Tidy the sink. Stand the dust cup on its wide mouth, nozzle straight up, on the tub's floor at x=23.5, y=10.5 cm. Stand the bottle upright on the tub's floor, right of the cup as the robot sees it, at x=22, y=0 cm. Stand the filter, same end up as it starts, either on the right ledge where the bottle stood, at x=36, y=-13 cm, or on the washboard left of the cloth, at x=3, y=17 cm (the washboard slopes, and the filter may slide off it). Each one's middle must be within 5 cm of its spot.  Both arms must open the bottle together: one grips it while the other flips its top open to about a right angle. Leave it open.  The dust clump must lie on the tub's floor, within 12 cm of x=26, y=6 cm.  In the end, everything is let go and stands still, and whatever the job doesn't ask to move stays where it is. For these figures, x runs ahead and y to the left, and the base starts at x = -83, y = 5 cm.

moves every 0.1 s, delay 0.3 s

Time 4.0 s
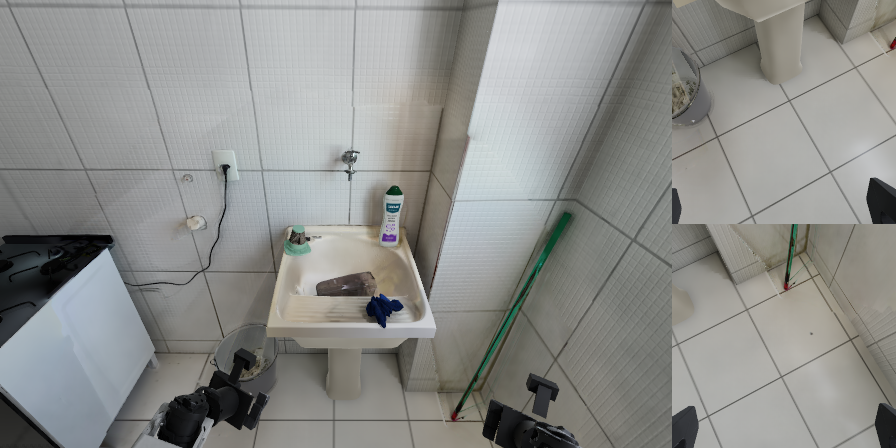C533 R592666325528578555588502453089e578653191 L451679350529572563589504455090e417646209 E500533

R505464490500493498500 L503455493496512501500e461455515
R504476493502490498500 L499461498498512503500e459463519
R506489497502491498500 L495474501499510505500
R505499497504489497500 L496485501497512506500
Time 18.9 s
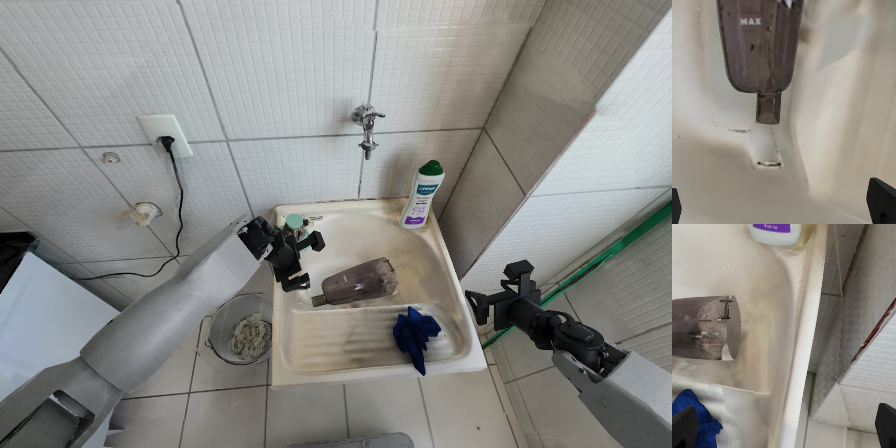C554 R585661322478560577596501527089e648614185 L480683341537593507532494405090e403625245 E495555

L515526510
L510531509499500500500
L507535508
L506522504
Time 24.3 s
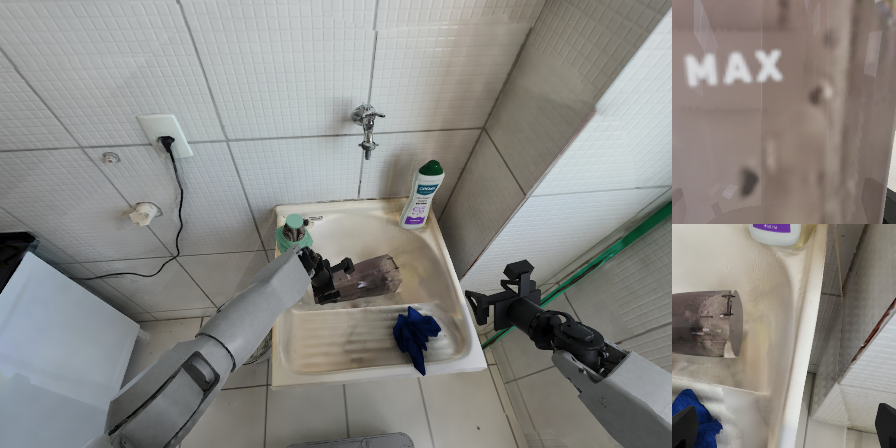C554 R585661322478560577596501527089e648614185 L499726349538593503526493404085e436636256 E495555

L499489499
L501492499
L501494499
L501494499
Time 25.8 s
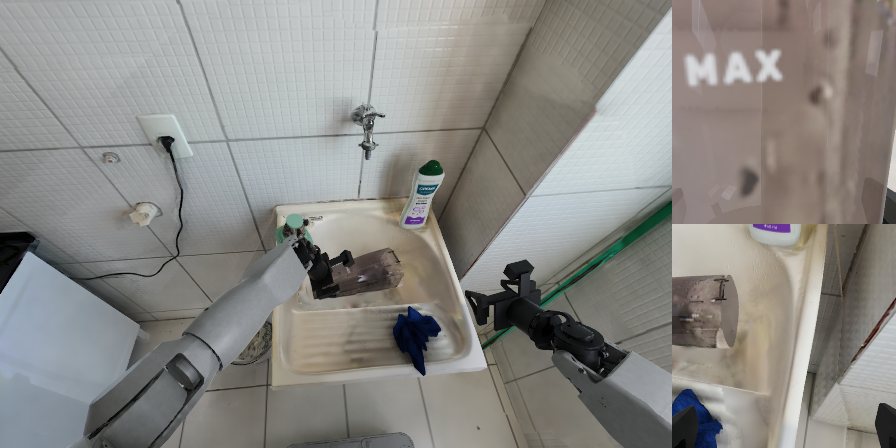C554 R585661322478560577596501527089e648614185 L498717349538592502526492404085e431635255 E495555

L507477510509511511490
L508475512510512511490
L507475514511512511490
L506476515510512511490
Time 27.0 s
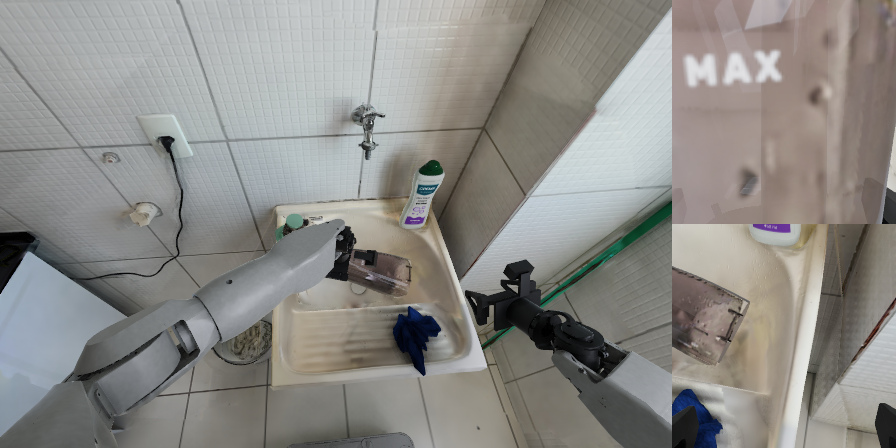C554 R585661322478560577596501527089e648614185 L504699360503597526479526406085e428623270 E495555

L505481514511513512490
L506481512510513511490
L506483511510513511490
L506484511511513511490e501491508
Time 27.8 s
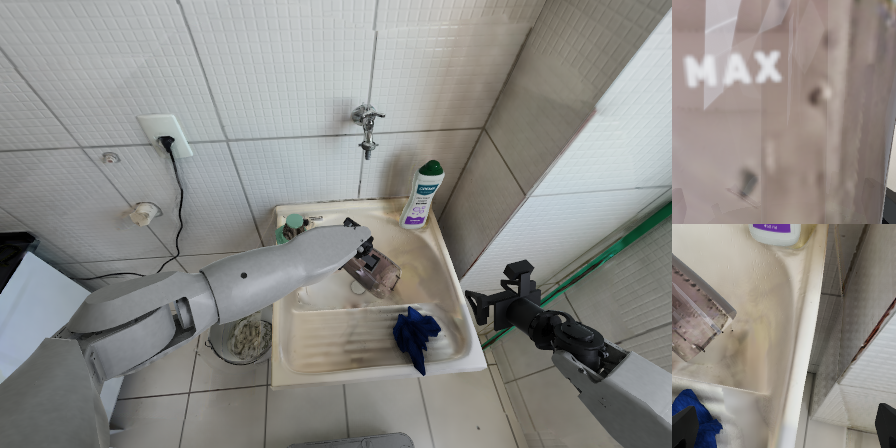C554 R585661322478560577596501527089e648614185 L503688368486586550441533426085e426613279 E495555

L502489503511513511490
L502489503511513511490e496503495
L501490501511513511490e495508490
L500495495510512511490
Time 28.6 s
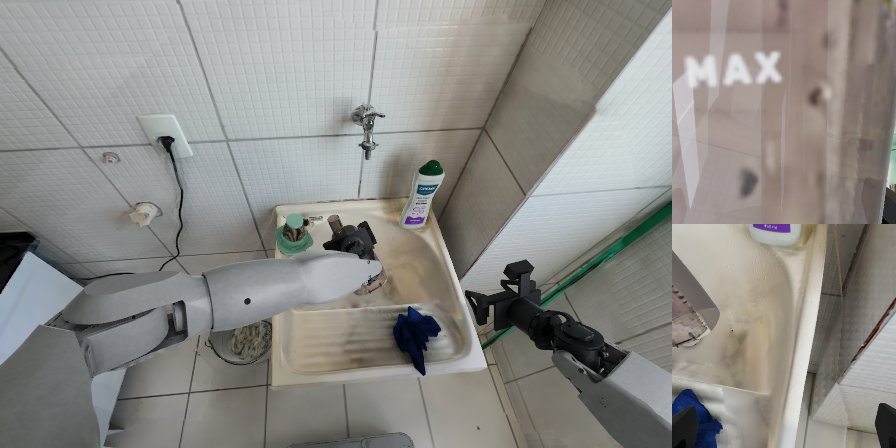C554 R585661322478560577596501527089e648614185 L507680370485563577411526462085e424610280 E495555

L497503484509512511490
L497502484509513512490e486508482
L497499489508511510490e488513478
L497501491508509507490
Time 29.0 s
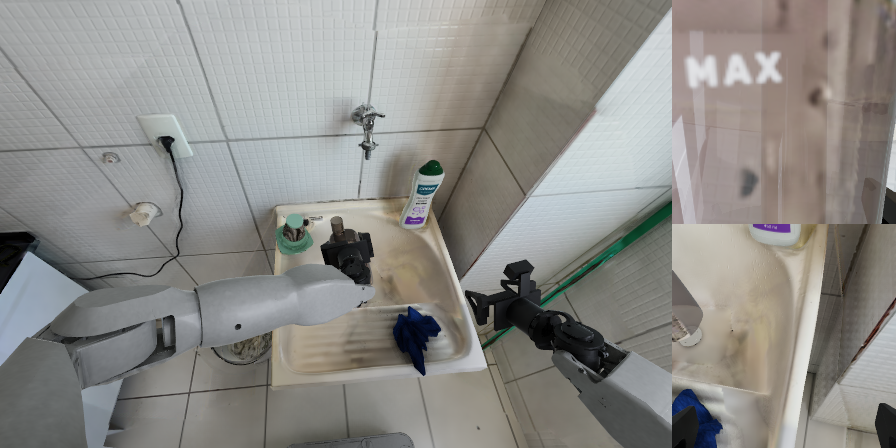C554 R585661322478560577596501527089e648614185 L506680365490548587402512482085e420613275 E495555

L498508490503505505490
L500507494502503503490e499514482
L501504499e502519479
L501506498502502501490
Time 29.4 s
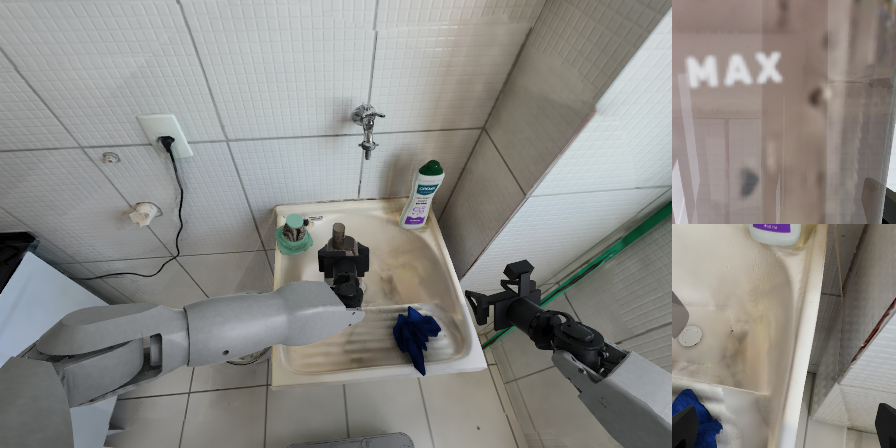C554 R585661322478560577596501527089e648614185 L505679362496539592400502495085e416616270 E495555

L499514491
L499510495e502511487
L499506499e503512486
L500503500
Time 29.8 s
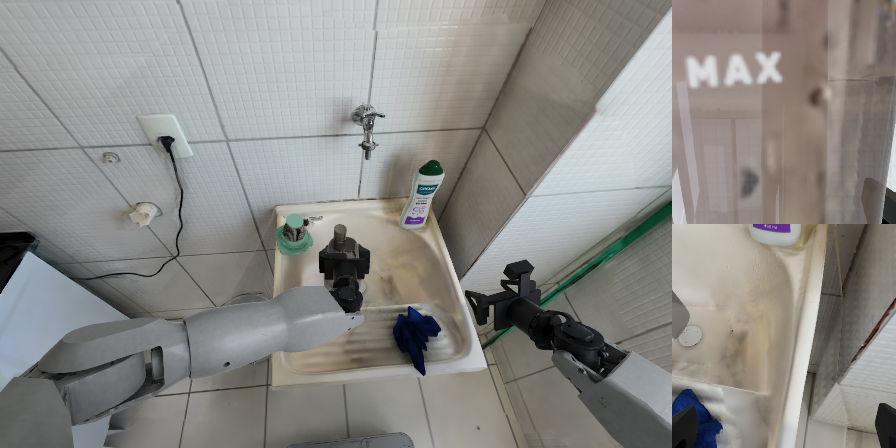C554 R585661322478560577596501527089e648614185 L506682361498537593400499499085e416621265 E495555

L502505497
L503504497
L502501499
Le501504495
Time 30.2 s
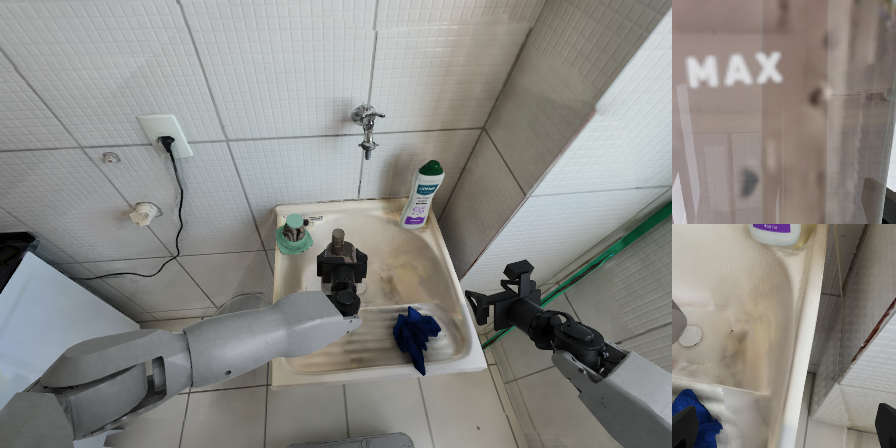C554 R585661322478560577596501527089e648614185 L504685360498538593400498498085e417624262 E495555

L502499499501501500514e501504494
L502499499501501500507
L501502497500501500506
hold
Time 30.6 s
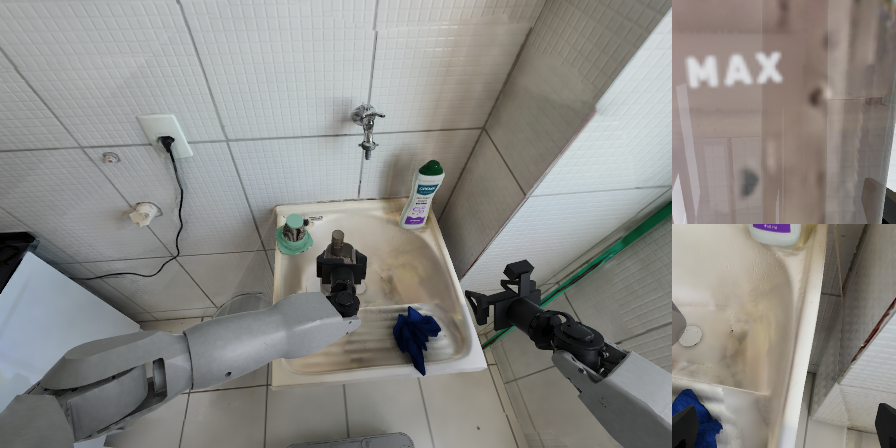C554 R585661322478560577596501527089e648614185 L504685361498537593400497499085e417624261 E495555

hold
hold
hold
hold
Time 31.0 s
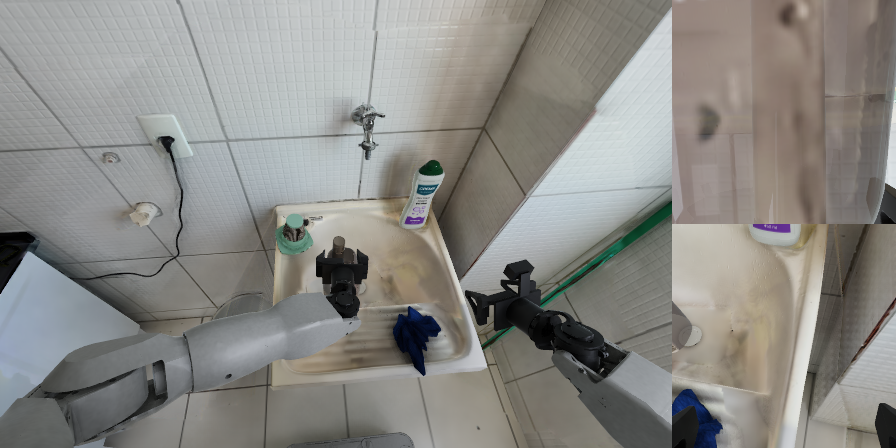C554 R585661322478560577596501527089e648614185 L504685360498537593400498499090e417625260 E495555

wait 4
L501496497
L500494494
L501488485
L497484480
L497480476
L498479474e485498488
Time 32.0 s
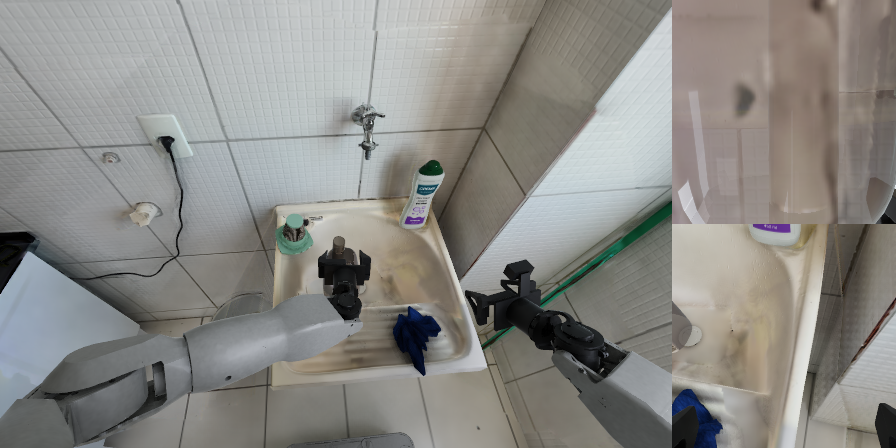C554 R585661322478560577596501527089e648614185 L506684359500536593400499500090e417625260 E495555

L505472478498502500500e486496492
L510467482497504499500
L517455492497507499500
L521445501498508499500
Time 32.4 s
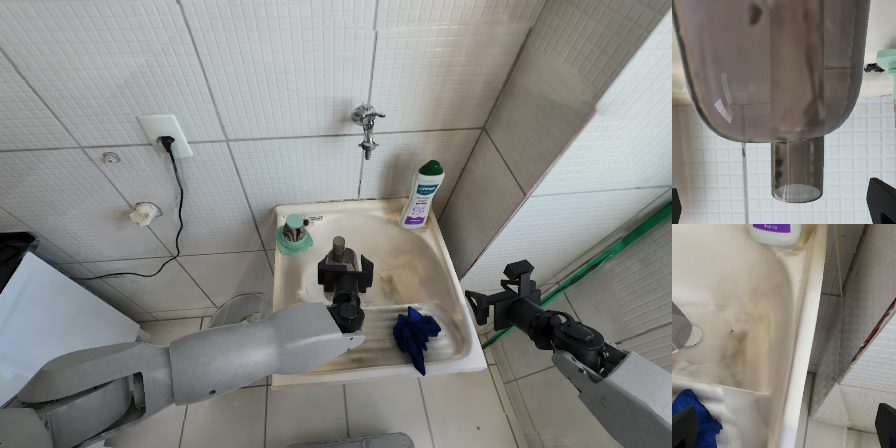C554 R585661322478560577596501527089e648614185 L507675349500537593400498501090e412623257 E495555

L526443507498507499500
L530447509498506499500
L533462510498503499500
L536473512499500499500
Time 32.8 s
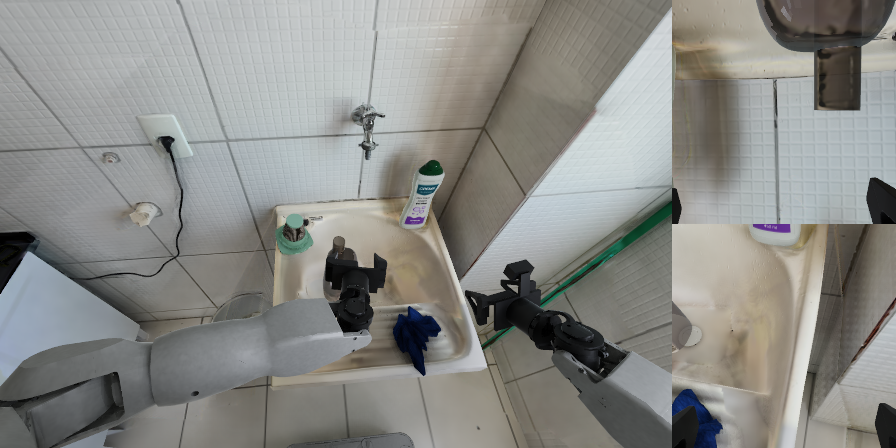C554 R585661322478560577596501527089e648614185 L514660345509542590400499510090e409620259 E495555

L538478512499499499500
L537483513498497500500
L536485514498496500500e542507516
L537483517499496500500e545506516
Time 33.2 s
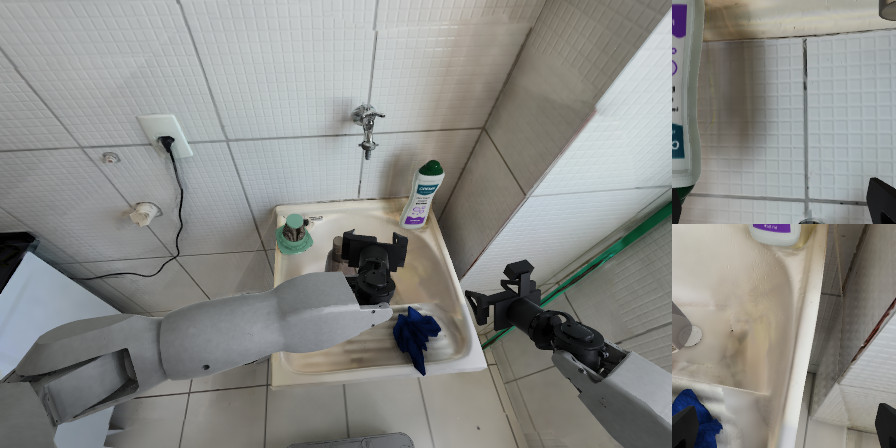C554 R585661322478560577596501527089e648614185 L524646350511544589401500512090e415618267 E495555

L527488509
L526490508499498500500
L529489511499496500500
L531489516499495500500
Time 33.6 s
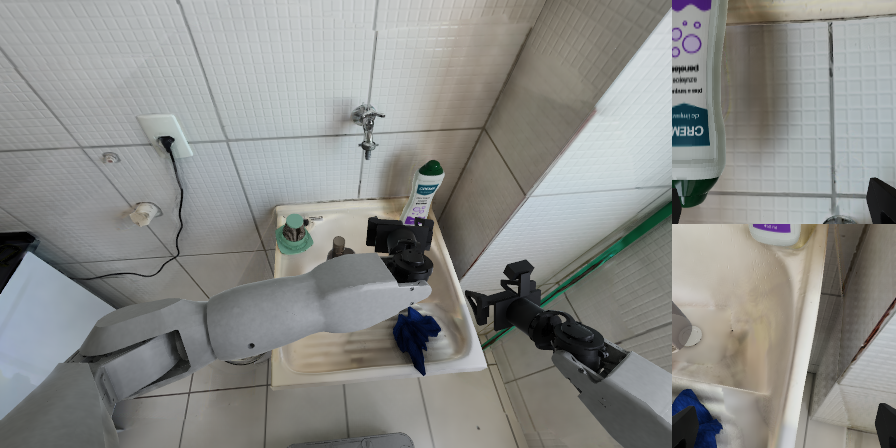C554 R585661322478560577596501527089e648614185 L535641356506545589400500507090e429620273 E495555

L529485511
L527485507500499499500
L521490508499497500500
L517493510499497501500
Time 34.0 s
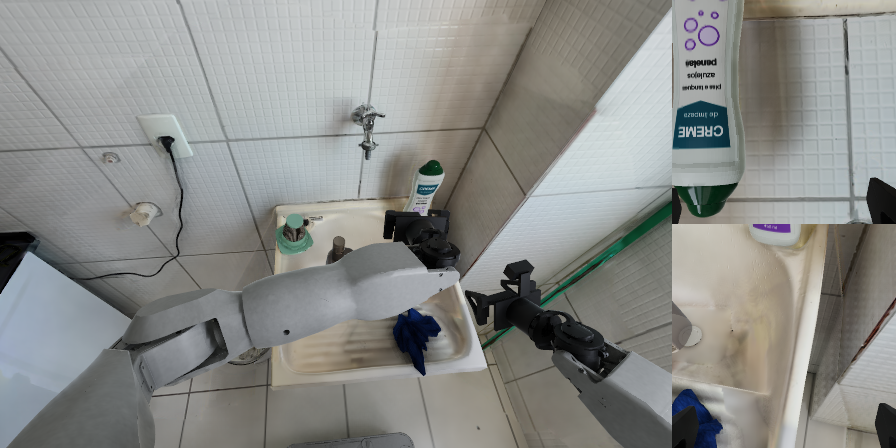C554 R585661322478560577596501527089e648614185 L544641360500547588400499501090e441621277 E495555

L515491508500498500500
L513491506
L512493504499499500500
L509494504
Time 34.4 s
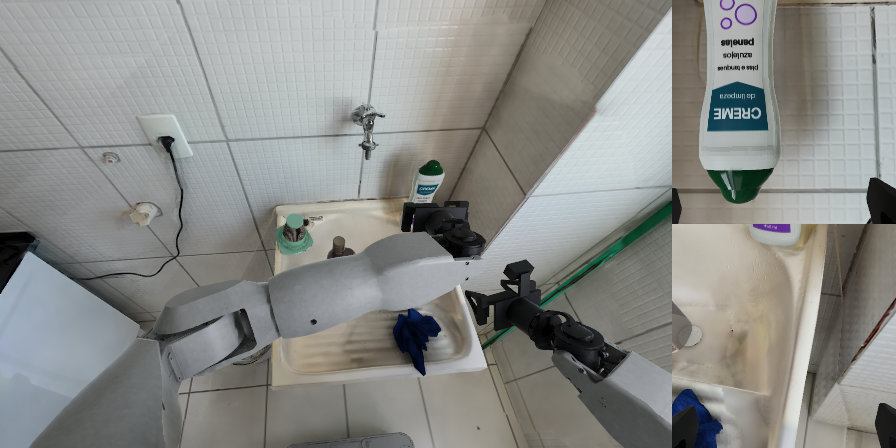C554 R585661322478560577596501527089e648614185 L553637363499548588400500499090e451620280 E495555

L507494504500498500500
L507494504
L508494503
L508494503
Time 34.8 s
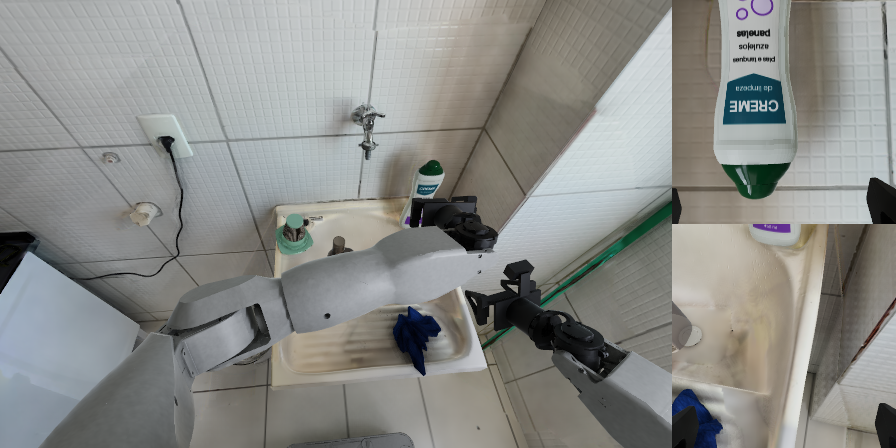C554 R585661322478560577596501527089e648614185 L557635365498548588400500497090e456619282 E495555

L505495503
L502496502
L500496501
L500497501
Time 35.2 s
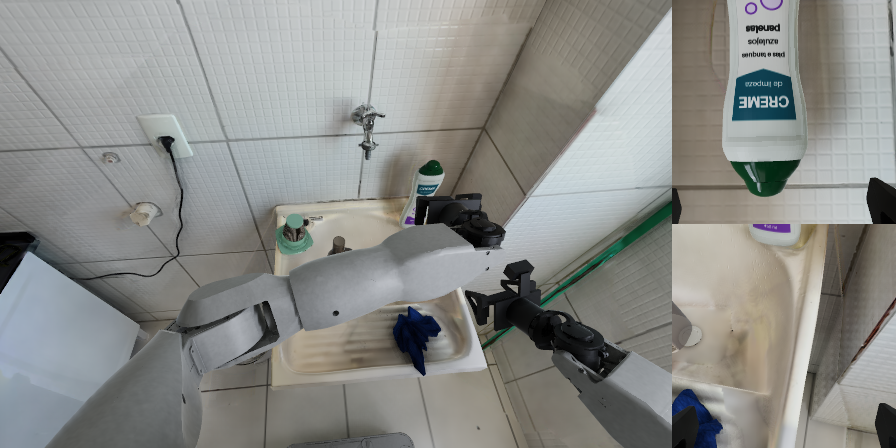C554 R585661322478560577596501527089e648614185 L560634366497548588400500497090e459619282 E495555

L500497501
L500497501
L500497501
L500497500
L501498500
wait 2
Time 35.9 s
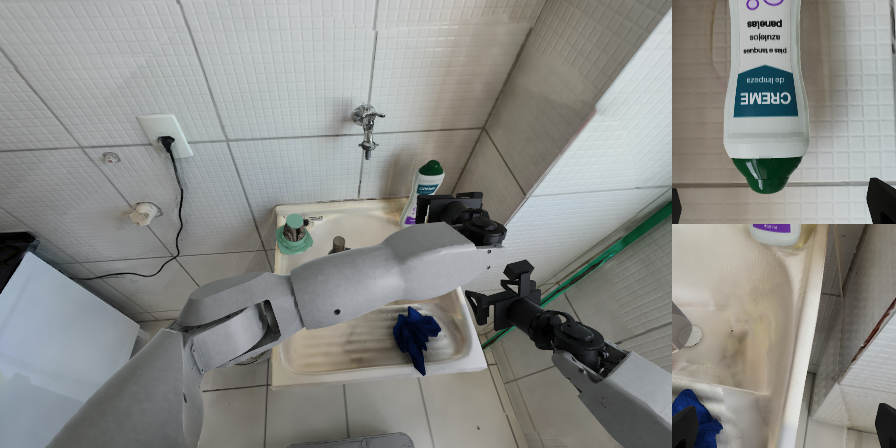C554 R585661322478560577596501527089e648614185 L560634366497548588400500497090e459618283 E495555

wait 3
L500502504
L500504508
L501509518
L503513525
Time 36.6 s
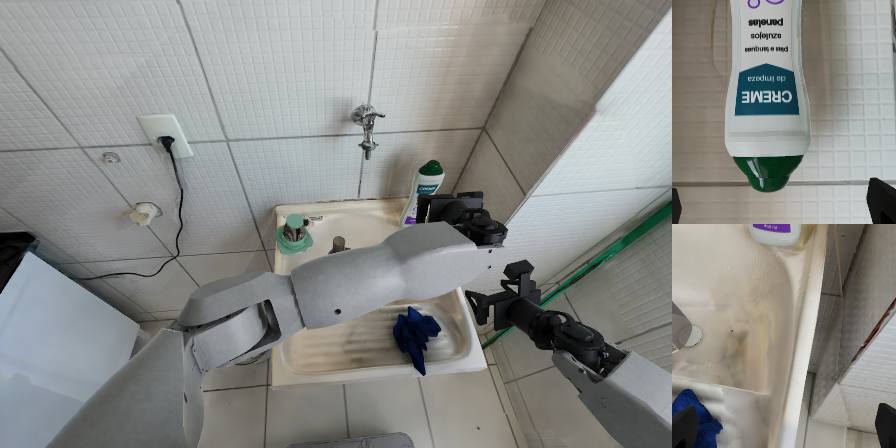C554 R585661322478560577596501527089e648614185 L560633366497548588400500497090e460618283 E495555

L503516530
L504516530
L503514528
L502512525
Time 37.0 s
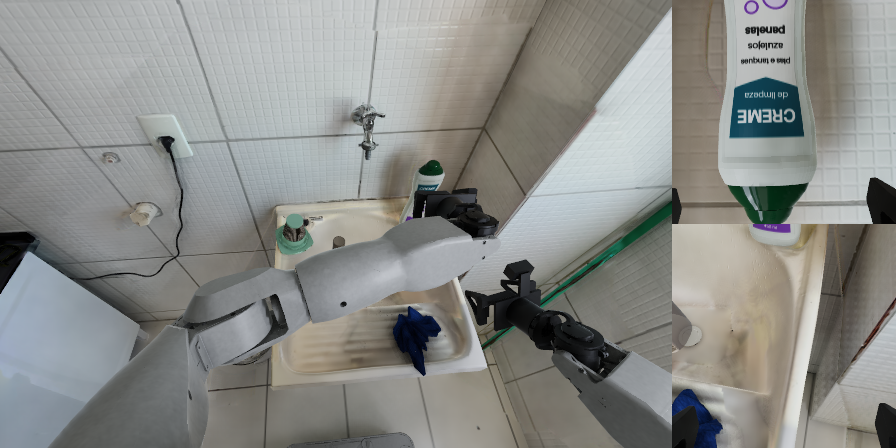C554 R585661322478560577596501527089e648614185 L560639374497549587400500496090e462617284 E495555

L501510522
L500509520
L501507516
L502505512
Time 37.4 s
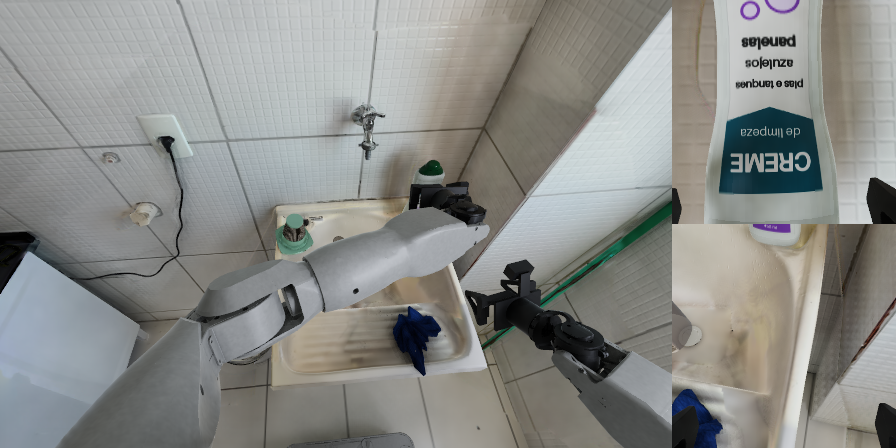C554 R585661322478560577596501527089e648614185 L561645385497549587400500496090e467615285 E495555

L502502507
L502500504
L501499502500500500460e500494504
L501499501500500500460e499494504
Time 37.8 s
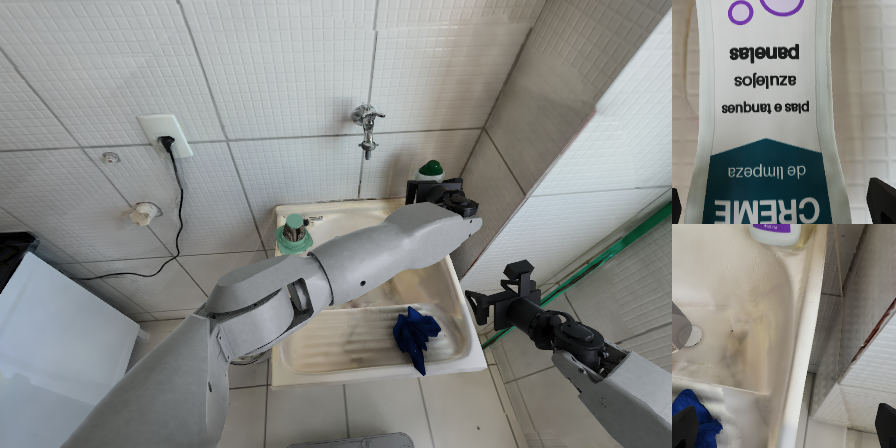C554 R585661322478560577596501527089e648614185 L560648391496549587400500496090e470614286 E495555

L500497501500500500460
L500498501500500500460
L500498500501501500460
L500498500501501500460
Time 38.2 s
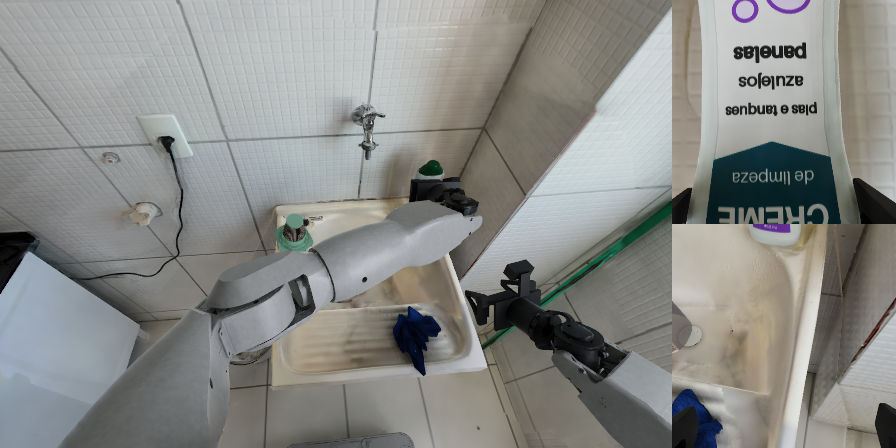C554 R585661322478560577596501527089e648614185 L561648391497549587400500496073e470613287 E495555

L499495501
L500491501
L500483500
L501476500
L501473503
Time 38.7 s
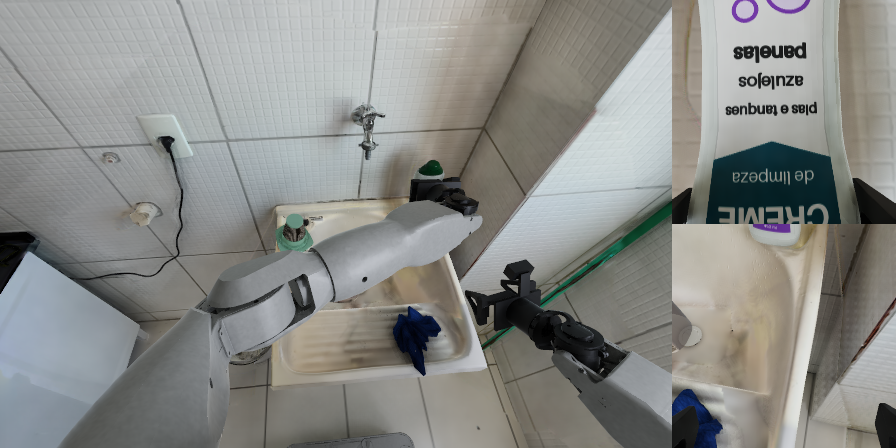C554 R585661322478560577596501527089e648614185 L561648391497549587400500496073e470612287 E495555

L500475505
L500483504
L500490503
L499492502
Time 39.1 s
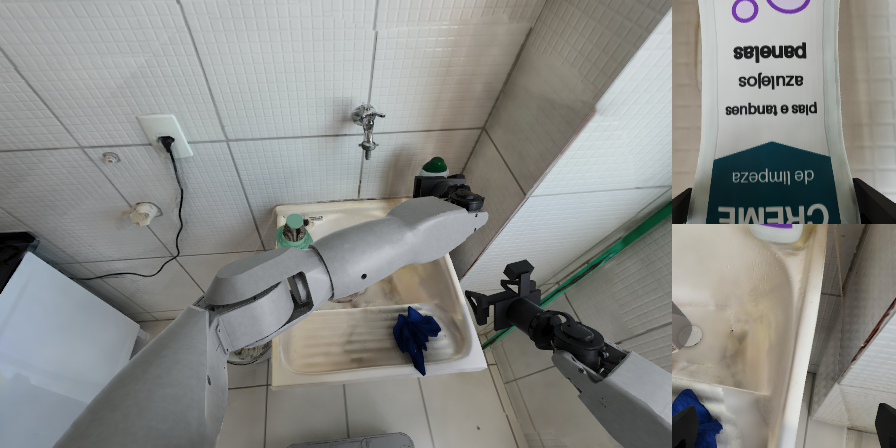C554 R585661322478560577596501527089e648614185 L562645390497550586400500497073e470612288 E495555

L499492503
L499492503
L500492502
L500492502
L500493502
L500496501
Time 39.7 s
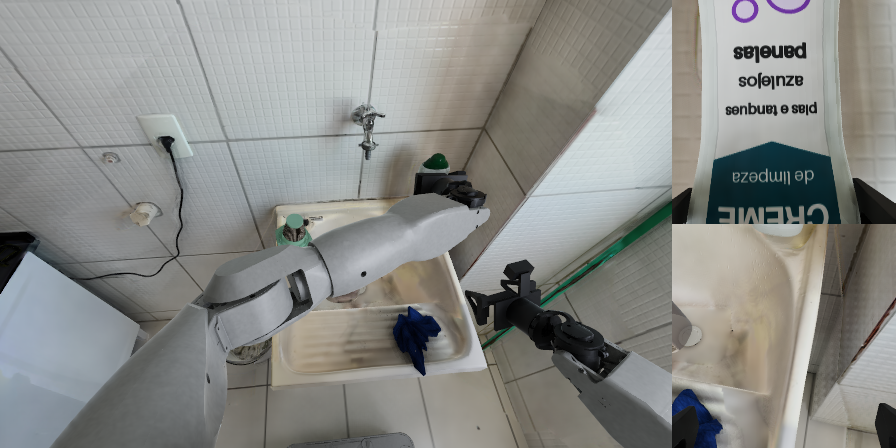C554 R585661322478560577596501527089e648614185 L562642390497550587400500497073e470611289 E495555

L500498501
hold
hold
R497494498500499500465 L496499495500502500490
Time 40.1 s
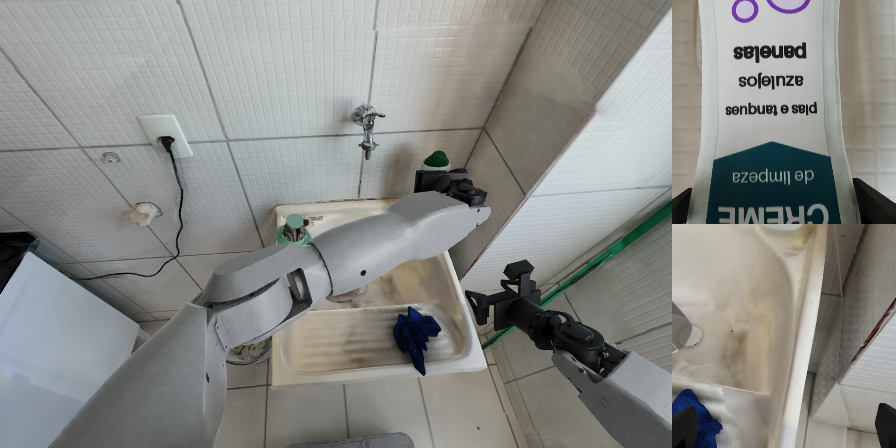C554 R585661322478560577596501527089e648614185 L562640391498549587400500497073e469610289 E495555

R494490497501498500465 L494499490500504500490
R487479495503495501479 L486501480499509500490
R481472492503492502500 L480505472499513501490
R487479494502494501500 L481506479499509501490
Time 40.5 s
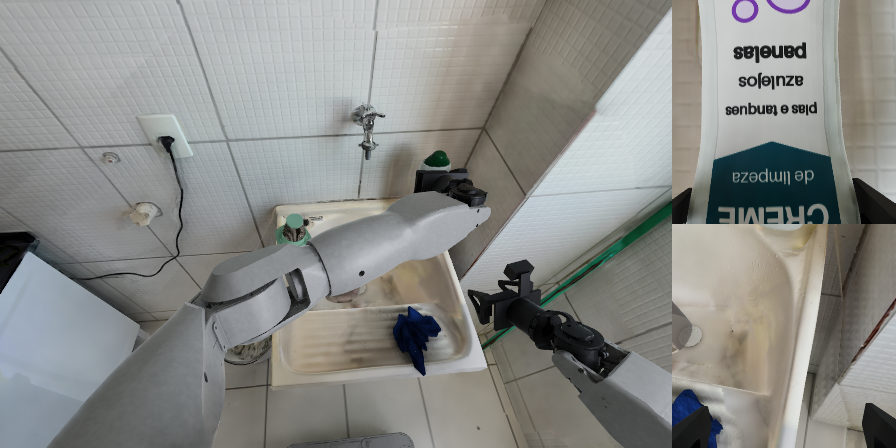C554 R585661322478560577596501527076e648614185 L562640390498548587400500498073e469611289 E495555

R487478495502495501500 L478506480499508501490
R483475493503493502500 L478503476500511501490
R481473492503493502500 L487499470500514499490
R481473491503493501500e504494499 L481502471499513500490
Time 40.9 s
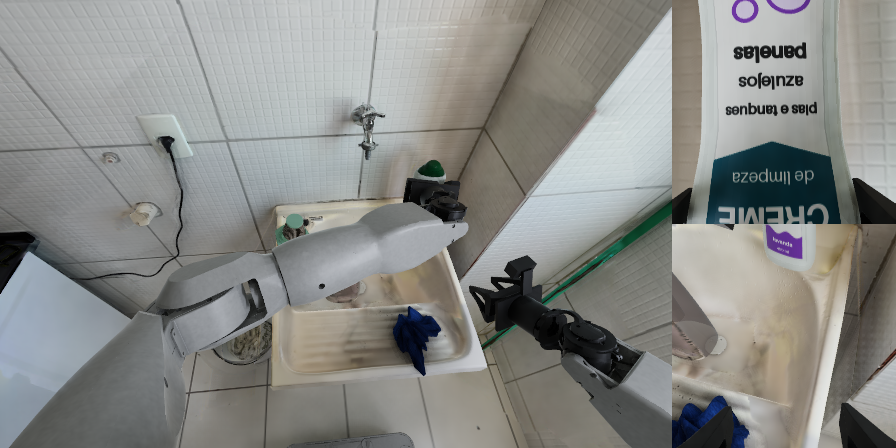C554 R579652320471557577594501535053e651611185 L555640382511549587401500512073e451612287 E495555

R481472492503492502500e503495499 L475502473500512501490
R482474493503493502500 L482500473500512500490
R482474492502493501500 L477501475500511501490
R481472491503492501500 L476500474500513500490
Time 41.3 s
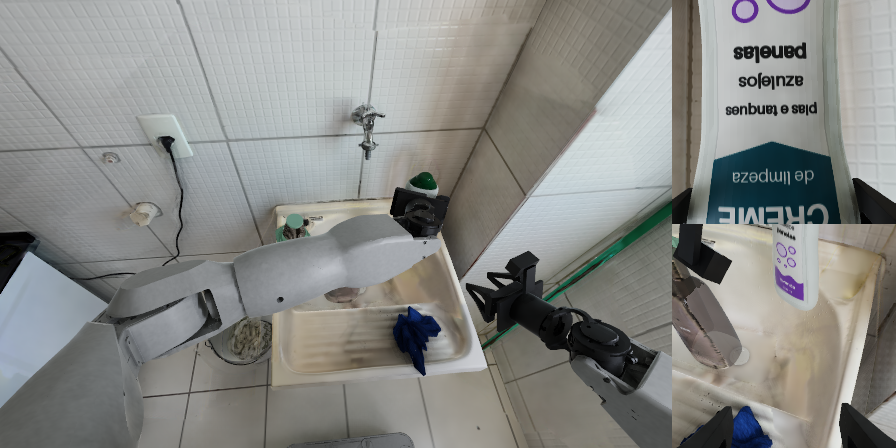C554 R572642317462553576590502543053e653608185 L551640370527549583405500531073e436611284 E495555

R483472493503493501500 L482497475500513499490
R482474492503493502500 L478499476500511500490
R480472492503492502500e501500504 L476499474500512501490
R482473493503493502500e500501504 L482498474499512500490
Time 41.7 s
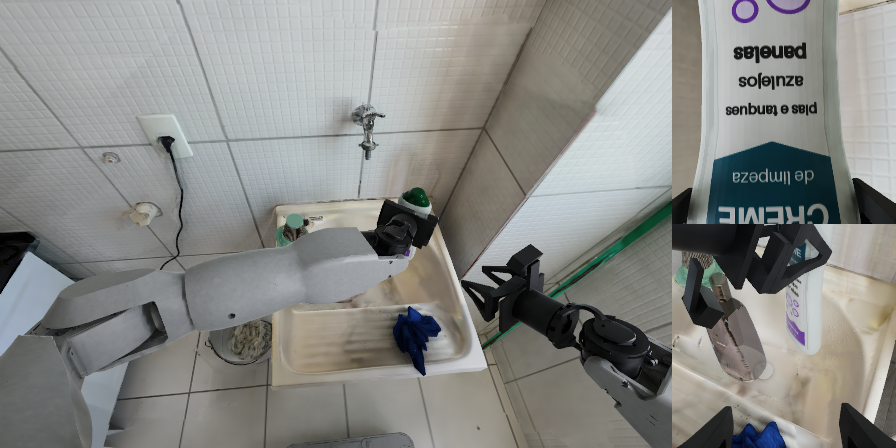C554 R565631314454549574585502552053e654607186 L545640359543549576413500549073e420608279 E495555

R482472493503493502500 L480499474500511500490
R481469494504493502500 L476499475501512500490
R482471494503493501500 L482498474499512499490
R480473496503493501500 L478498475499510500490
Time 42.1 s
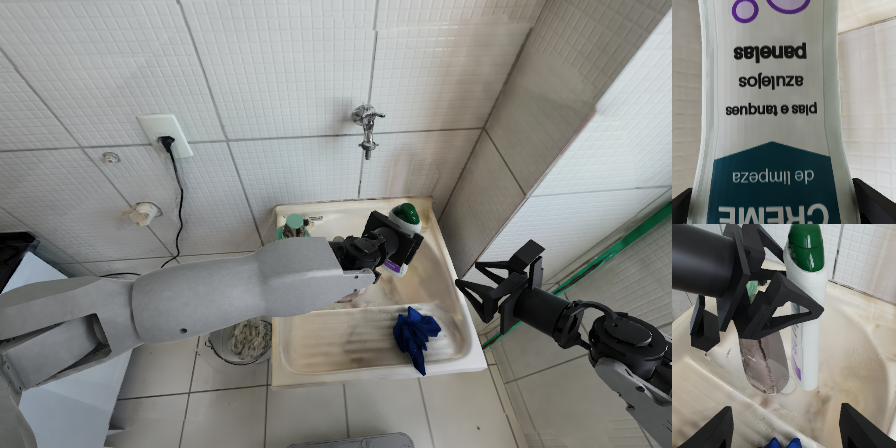C554 R558622311445545571580503560053e656606188 L538641348555549568423500563073e406603274 E495555

R478474498504493502500 L477498475501511500490e471489477
R483481500503494501500 L486496480500509499490e480496481
R483492507502496501500 L490499487499505499490
R480501513e492517528 L490503490499503500490
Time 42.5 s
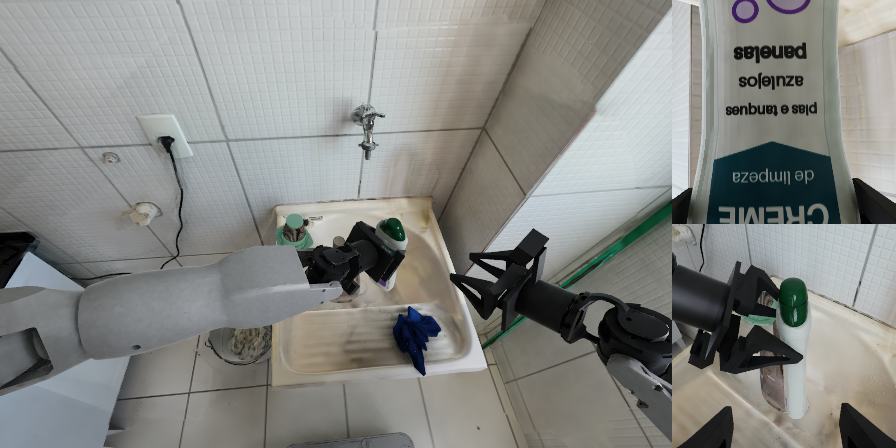C554 R552613309439541568575502566053e657605192 L531641339563550559432499574073e396598269 E495555

R477506520e486524532 L496499492499503499490
R481505524e484524531 L500498496
R482507522e485521528 L501497500e501505496
R485506520e487517523 L502497500e501506495
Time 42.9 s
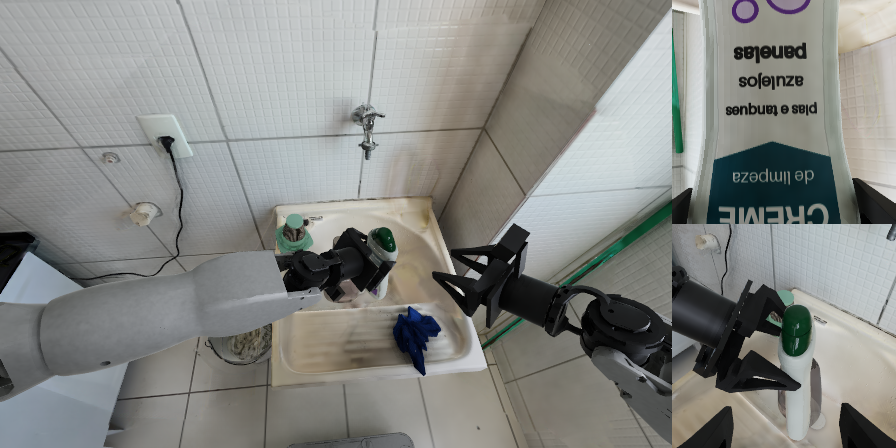C554 R543610310433539564570502572053e656609201 L526641333569550552441498581073e389596263 E495555

R490502517
R493501512 L502502496
R494501509 L501500499
R494503507 L501497501
